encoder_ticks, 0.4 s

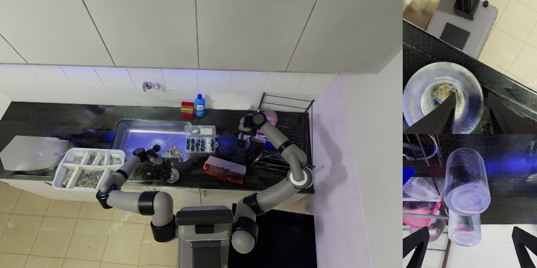R joints 38 138 72 -106 8 -43 -71, 481 -232 227, 25 -16 -95, 26 96 -10, 89. L joints -42 64 -57 -97 -10 -48 -81, 300 215 33, -43 -18 -88, -40 92 1, 33. Camera -92 -3 1282, 47 0 -88, -4 -100 -2
2479,3616,2867,838,2139,1556,1242,89,1574,2776,1398,949,1931,1499,1123,33

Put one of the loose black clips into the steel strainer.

2479,3616,2867,838,2139,1556,1242,89,1546,2805,1398,922,1953,1486,1116,34
